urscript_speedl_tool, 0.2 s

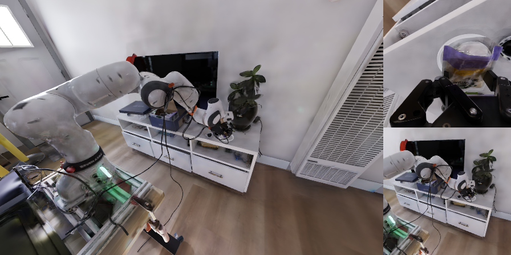R 235 579 791, 35 91 23, -56 1 83, 58. Camera 1121, -4 54 84, 100 7 0

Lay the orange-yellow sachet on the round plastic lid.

speedl(in_tool([0.011, 0.002, 0.028, 0.00, 0.00, 0.00]), a=5)
rq_move(201)
